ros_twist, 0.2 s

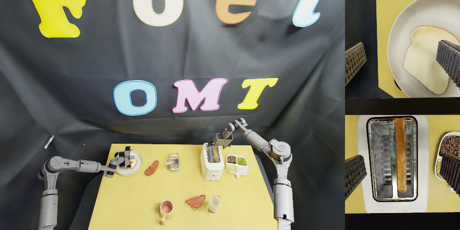R 672 -357 234, 25 -1 -97, -2 -100 1, 80. L 675 259 110, 61 -10 -78, -79 -8 -61, 79. Camera -51 -6 1287, 70 -3 -71, -1 -100 3

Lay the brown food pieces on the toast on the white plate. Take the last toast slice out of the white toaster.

right_twist: {linear: {x: 0.000, y: 0.000, z: 0.000}, angular: {x: 0.00, y: 0.00, z: 0.00}}
right_gripper: {position: 0.080}
left_twist: {linear: {x: 0.070, y: -0.171, z: -0.003}, angular: {x: -0.62, y: 0.27, z: 0.89}}
left_gripper: {position: 0.080}
